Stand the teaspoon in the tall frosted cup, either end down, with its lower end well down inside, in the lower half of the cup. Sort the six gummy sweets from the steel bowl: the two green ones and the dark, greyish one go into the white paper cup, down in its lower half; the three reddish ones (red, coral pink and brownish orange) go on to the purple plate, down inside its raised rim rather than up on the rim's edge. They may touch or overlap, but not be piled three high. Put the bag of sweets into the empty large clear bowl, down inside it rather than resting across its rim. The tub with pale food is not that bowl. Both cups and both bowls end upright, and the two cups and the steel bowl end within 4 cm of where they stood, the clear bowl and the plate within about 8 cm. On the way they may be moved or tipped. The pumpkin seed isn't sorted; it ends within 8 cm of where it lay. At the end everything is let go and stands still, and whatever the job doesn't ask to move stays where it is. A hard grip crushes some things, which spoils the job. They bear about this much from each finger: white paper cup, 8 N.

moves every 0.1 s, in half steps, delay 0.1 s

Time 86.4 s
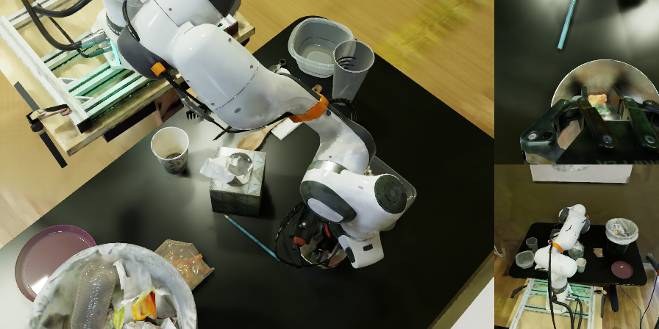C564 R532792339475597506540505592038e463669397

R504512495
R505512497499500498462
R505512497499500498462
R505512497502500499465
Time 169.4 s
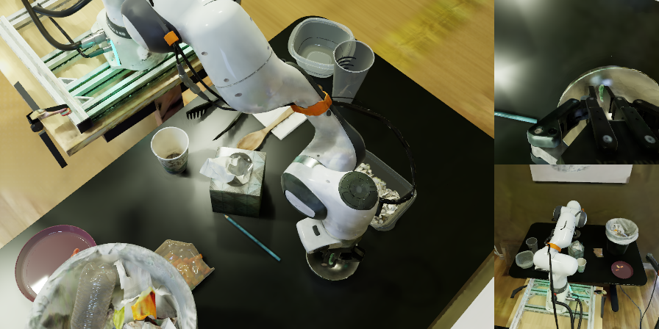C564 R540792334500600500589500455018e468661402

R500490493
R500492493
R500494493
R499492494
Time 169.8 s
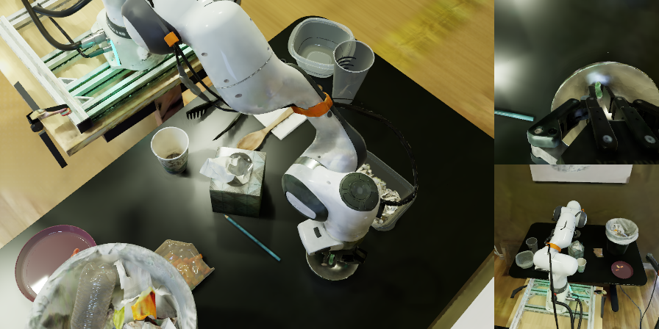C564 R541792332501600499589498455018e468662402

R498492497
R496490500
R494494506
R492496507
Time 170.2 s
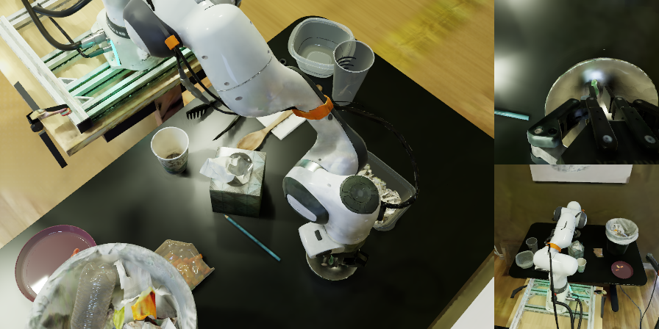C564 R542792331502600498589498455018e468663402

R492498507505500504500
R492500507
R492500507
R492502507
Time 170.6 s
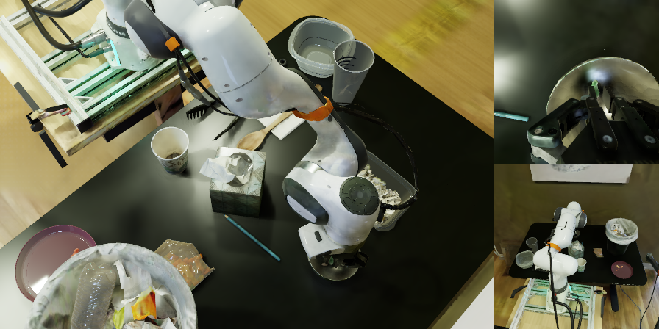C564 R542793331502600498589498455018e468664402

R493506508
R493510508
R492510509505500504500
R490510511505500504500
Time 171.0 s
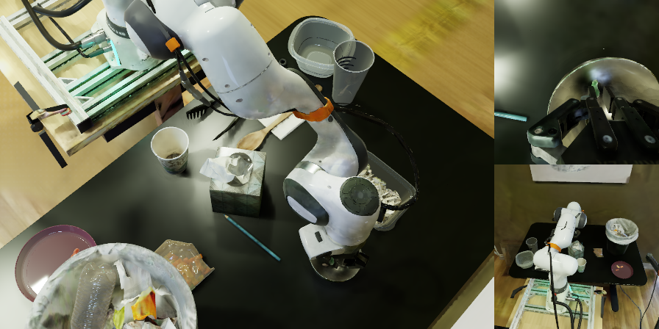C564 R542793331502600498589498455018e468664402

R490510511505500504500
R490510511505500504500
R490510511505500504500
R490508511505500504500
R490508511505500504500
R490510511505500504500
R490508511505500504482
R490508511505500504482
R490508511505500504484
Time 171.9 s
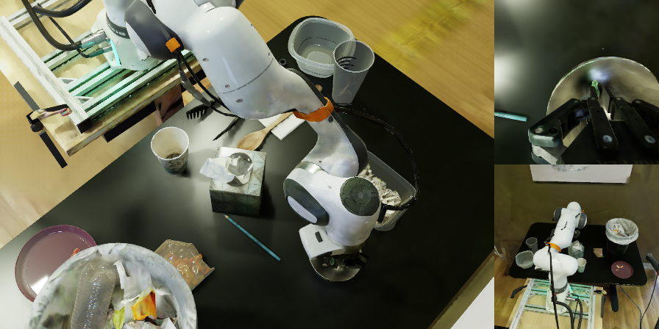C564 R542794331502600498589498455012e469664402

R491506512505500504492
R491506512505500504492
R491506512505500504492
R491506512505500504492
R491506512
R491506512
R491506512
R491480512
R491454512
R487424505
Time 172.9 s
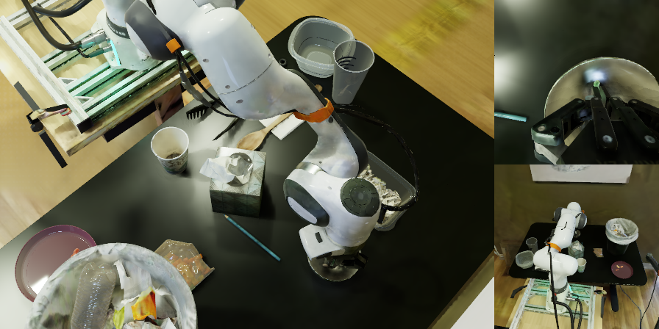C564 R542794331501600498589498455008e469664402

R483394498
R473372486
R465364476
R468396489507500500492
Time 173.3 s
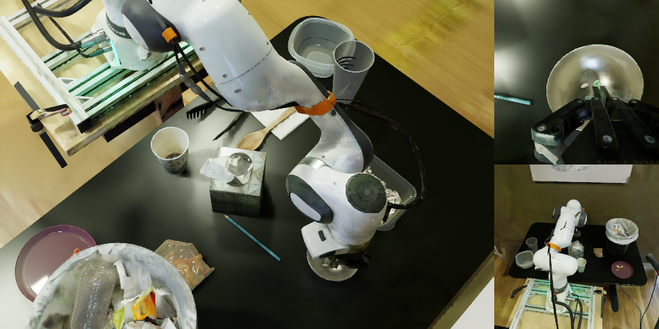C564 R541784327500600497589499455008e468660402

R474432503509500499492
R486462520509502499492
R493480527509502499492
R495482531509502499492
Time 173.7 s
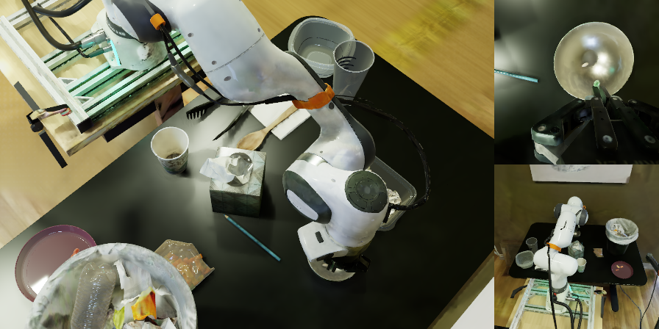C564 R538775323499600496589499455008e465655403

R494482529509502499492
R493482525508502498492
R491482517
R492484509
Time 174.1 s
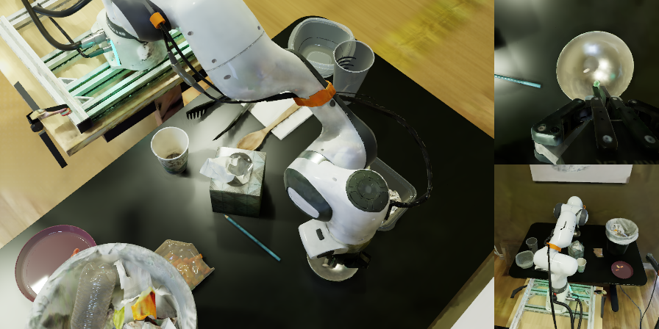C564 R538774326500600500589500454008e465654403

R493490504
R497498502
hold
R502504499
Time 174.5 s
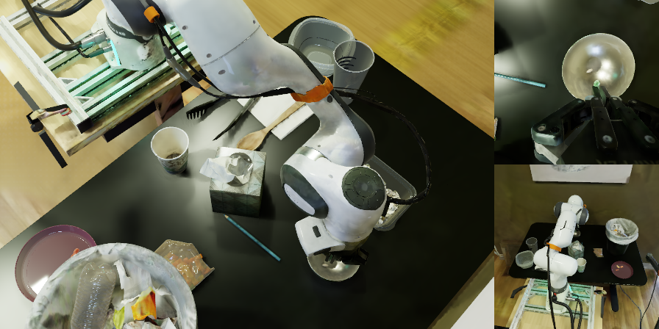C564 R537772327500600500589500454008e463652403

R503504498
R504502495
R504502495
R504502495
R504502495
R504502495
R504502495
R504502495
R504502495
R504502495
R504502495
R504502495
R483482510499496498493
R462462527500492500493
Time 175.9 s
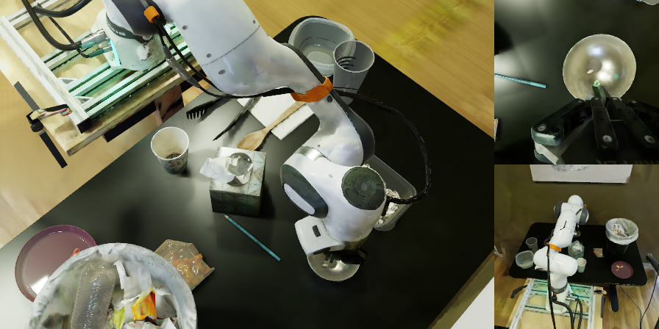C564 R537772327500600500589500454008e463651404

R440444544500490500493
R423428559500490500493
R413422569501488502493
R408424577501488502493
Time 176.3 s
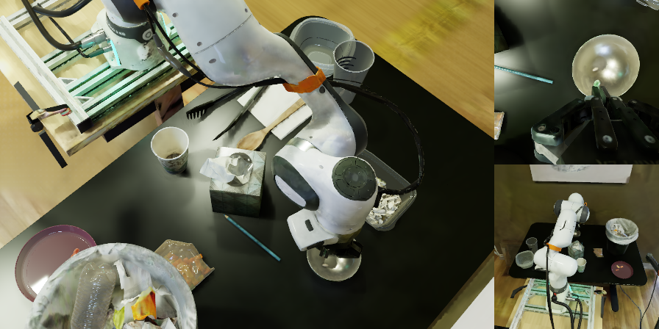C564 R532767329501600500591499458008e460645406

R406430580501490502493
R407436582501490502493
R405442583500490500493
R405444583500490500493
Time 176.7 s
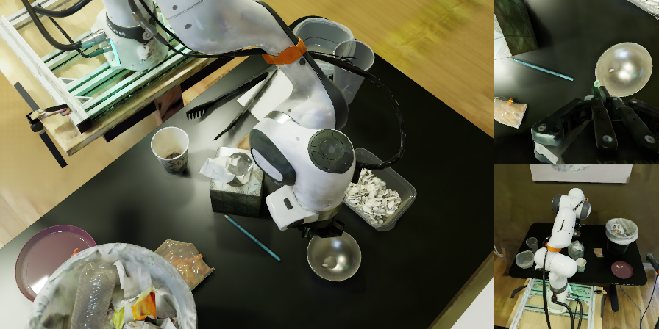C564 R522758336500600500593500463008e452632412

R403448584498490501493
R402450582498490501493
R402454582498490501493
R402456582498490501493
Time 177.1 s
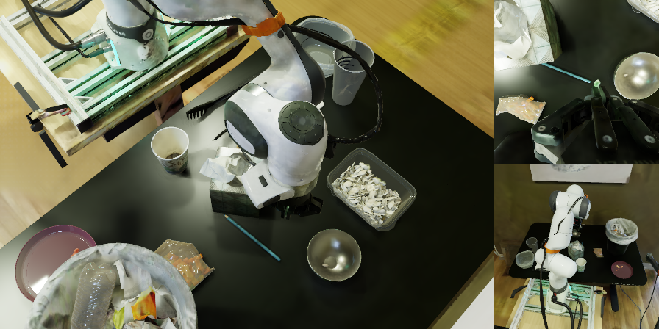C564 R512751345501600500595500468008e446622421

R400462583498490501493
R400464583498490501493
R400470583498490501493
R399474582498490501493
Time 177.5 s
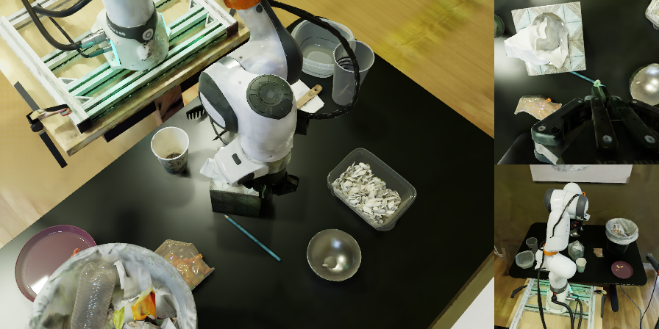C564 R500747354501600501596500473008e440614431

R399478582497490502493
R399482582497490502493
R401488581497490502493
R400492579497490502493
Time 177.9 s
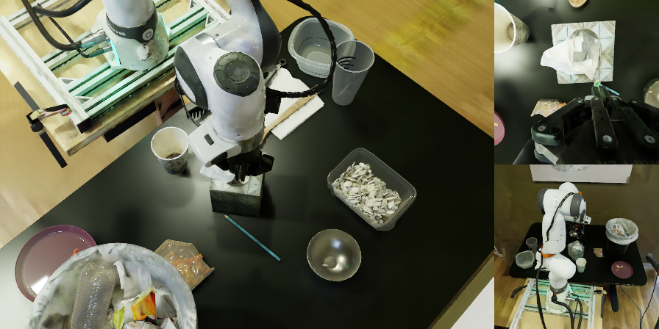C564 R488745363501600502598500479008e436609442

R399498577496490500493
R399502577496490500493
R400510574494490501493
R401514572495490503493
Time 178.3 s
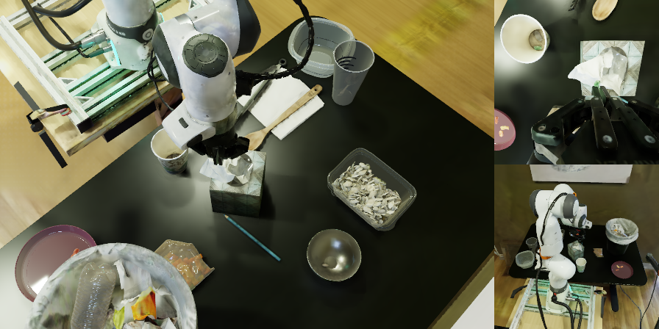C564 R477746372501600502599499484008e433606452

R402520571495490503493
R404524570497490502493
R408530568496492500493
R409534567496492500493
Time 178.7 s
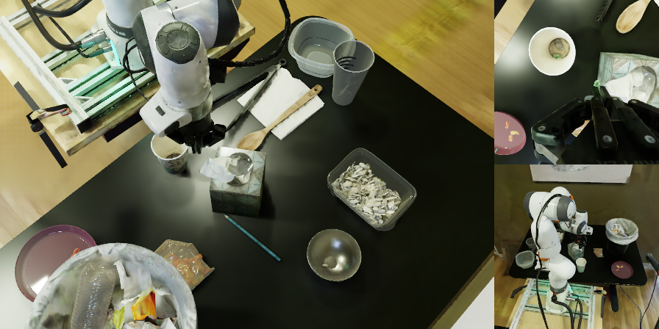C564 R465749381500600502599500490008e431605459

R414542564496492500493
R418548562496490500493
R432558551496492500493
R444564542498494501493
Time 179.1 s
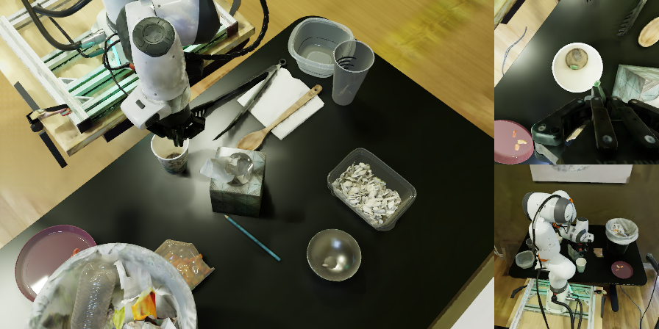C564 R454756389500600501600500494008e430605461

R463550528
R476554519
R483554510
R486556508
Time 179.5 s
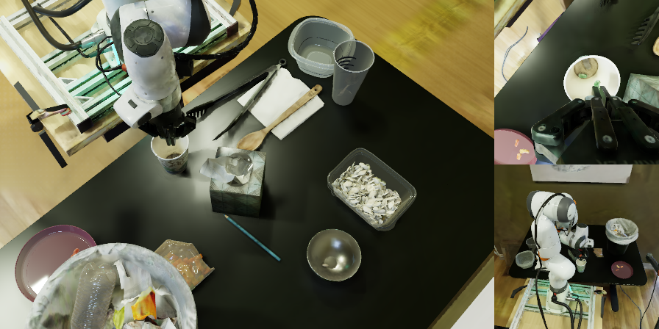C564 R450763392501600500600499497008e430605455

R487546510
R492542509
R494534506
R497530502
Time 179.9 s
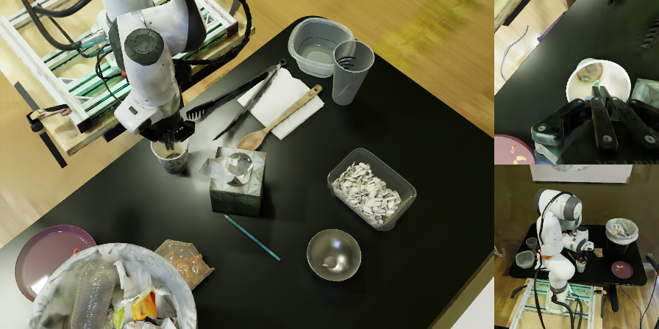C564 R449769393500600500600500498008e430607448

R496528500
R496528500
R497528502
R499528503
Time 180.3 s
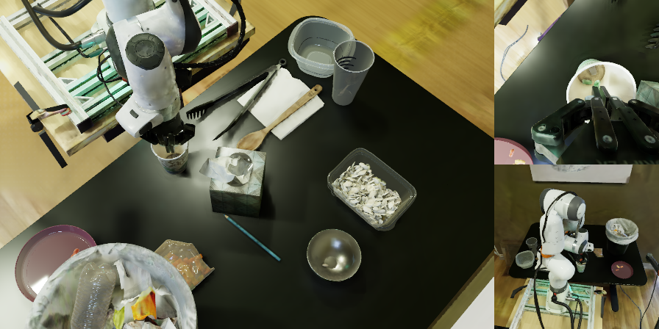C564 R448772393500600500600500498007e430608442

R502522503
R505516504
R505510504
R502506503500502500514
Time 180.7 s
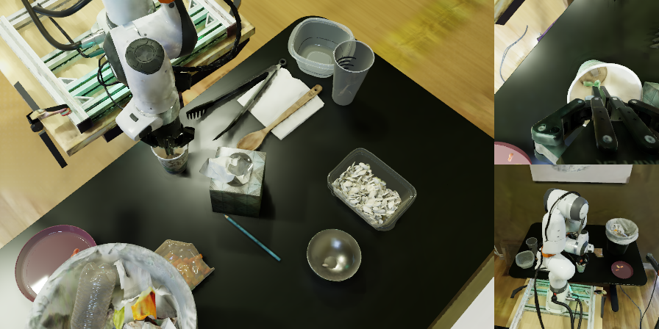C564 R448774393500600500600500497008e430609438

R502504503500502500514
R500504504498502501514
R500504504500502500506
R500504504
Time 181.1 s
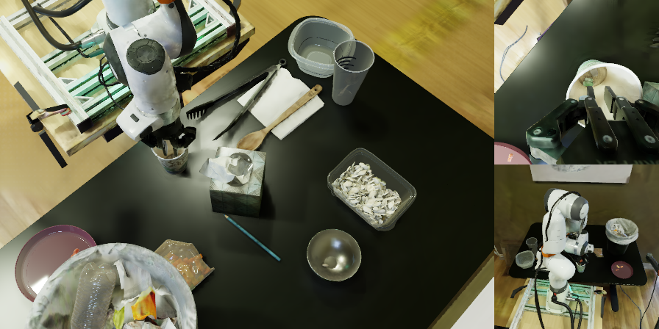C564 R448775393500600500600500497022e430610438

R500502504
hold
hold
hold
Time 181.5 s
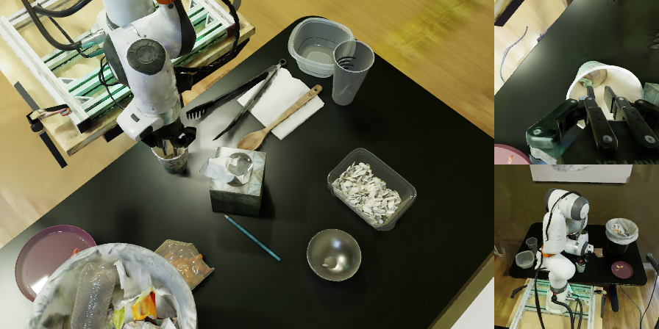C564 R448775393500600500600500496022e430610437

hold
hold
hold
hold
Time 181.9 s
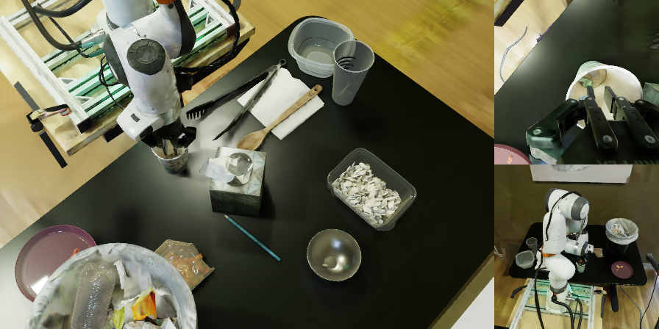C564 R448775393500600500600500496022e430610437

hold
hold
R500468500
R500438500
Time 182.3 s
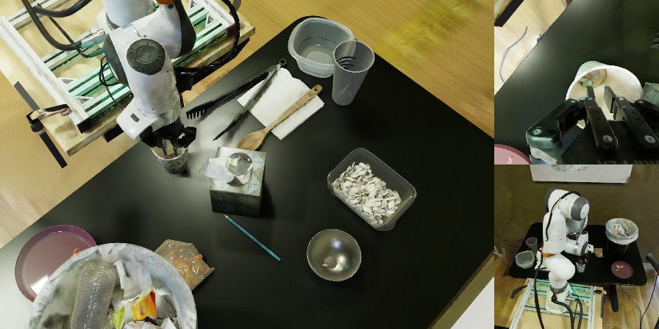C564 R449775393500600500600500496022e430610438

R499406491499494503479
R494382485499488505479
R499394463499480510481
R509414444497474511490
